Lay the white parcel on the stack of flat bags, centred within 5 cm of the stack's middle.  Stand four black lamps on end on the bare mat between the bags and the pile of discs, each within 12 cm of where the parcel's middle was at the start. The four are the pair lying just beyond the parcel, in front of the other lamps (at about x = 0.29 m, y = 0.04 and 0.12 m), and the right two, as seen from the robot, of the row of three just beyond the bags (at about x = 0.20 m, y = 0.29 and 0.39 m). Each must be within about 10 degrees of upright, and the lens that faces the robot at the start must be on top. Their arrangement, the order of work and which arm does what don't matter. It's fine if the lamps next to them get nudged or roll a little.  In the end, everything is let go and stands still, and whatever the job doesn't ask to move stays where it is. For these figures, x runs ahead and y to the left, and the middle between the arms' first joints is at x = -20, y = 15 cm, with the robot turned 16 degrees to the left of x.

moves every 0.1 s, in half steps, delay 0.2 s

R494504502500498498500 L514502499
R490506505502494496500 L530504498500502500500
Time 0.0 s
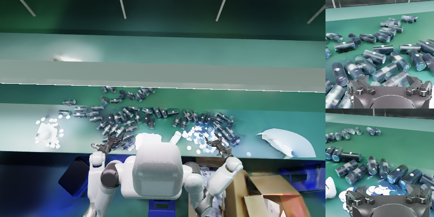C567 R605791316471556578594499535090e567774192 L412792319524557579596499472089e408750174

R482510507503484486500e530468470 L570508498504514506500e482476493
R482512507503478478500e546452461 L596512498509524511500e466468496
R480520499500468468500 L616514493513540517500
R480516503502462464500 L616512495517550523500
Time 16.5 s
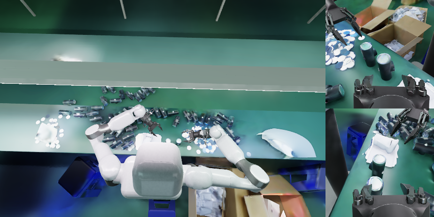C567 R546800312429571499483484597069e632708235 L498798317554570454428512432069e385740301

R473496542535468456500 L438500540552536525500e487422523
R471502542535466456500 L438504540552536525500e485420519
R466508540535466456500 L434510540552536527500
R466514536533466454500 L440514538552536527500
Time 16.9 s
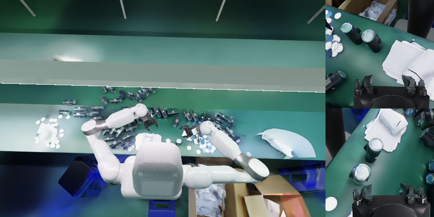C567 R544801321456589509456470585069e631705246 L485799327530592475410518459069e383728306

R466522530531466454500 L446518531552536527500
R466526526529464454500 L450520529550536527500e492456502
R467532522527466454500 L453524525548536527495e496458506
R467534520527466454500 L454526529550536527495
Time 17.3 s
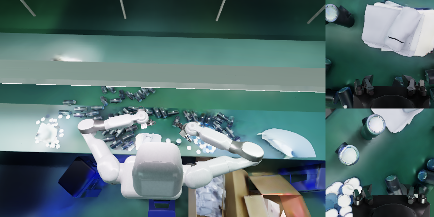C567 R540803332485595527431470566069e625696269 L472802337508599509401509489069e381721306

R471540514522470463500 L465532520541530521500
R473542514516476471500e420520601 L469538514531524518500
R487536511509486481500e453534557 L479534509519514511500e504496504
R488530505502492492500 L486528505506506506500e506490508
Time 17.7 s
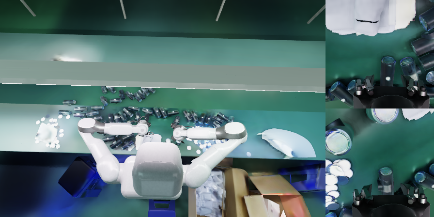C567 R536809339505589545413482546069e611692295 L464807345497590543401491513065e381717307

R496516502 L495510508
R500504502 L498502506
R500500500
hold
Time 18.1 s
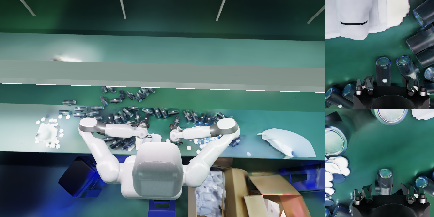C567 R534814340508587548410486541069e605696302 L461812346496588548402486517065e381717307

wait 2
R502512506 L502510506
R503524512 L505522512
R503550524500502500500 L503550524
R506570532500504500500e498568506 L506568534
R508568532e502572500 L500566532
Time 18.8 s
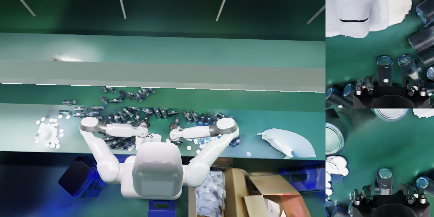C567 R535817343508587548410486541069e604699303 L463815349496587549402486517065e383718308

R509560521 L496556528
R507538516 L495538520
R503524510 L495526510
R498512504500500500460e509532487 L498512504500498500460
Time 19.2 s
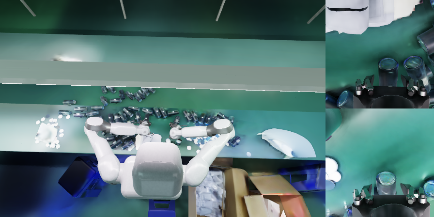C567 R536829348509587548410486542069e604709304 L464826355496587548402486517065e387723310

R498504500500500500460e515532481 L498506500500498500460
R502504496498502500460 L500502498500498500460
R504502498498500500460 L500502498500498500460
R504502498498500500460 L500502498500500500460
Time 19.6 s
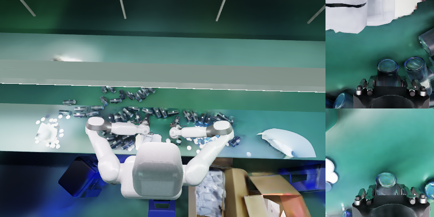C567 R536831350509587548410486542047e605713302 L463829356496587548402486516047e388724311

R504502498500502500460 L500502498500500500460
R502502498
R502502498
R502502498
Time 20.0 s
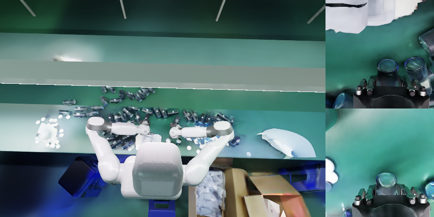C567 R536831350509587548410486542047e605713302 L463829356495587549402486516047e388724311

hold
R500488496 L500486496
R500474494 L502470494
R497438488495504510490 L519436487490492495490
R495408488489510519490e560472436 L539412480479486487490
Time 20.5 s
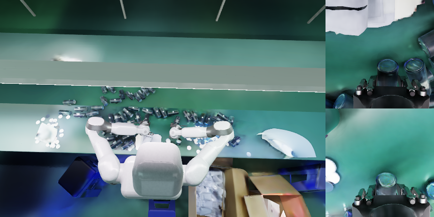C567 R536830348510588547410487543047e606713301 L463828355495588548402486516047e388723311

R500406494484520531490e573478411 L555414483473480480490
R500422494481526541490 L555436481463472478490
R510438495477530544490 L555454483458470477490
R512446497477530542490 L558460490460470476490
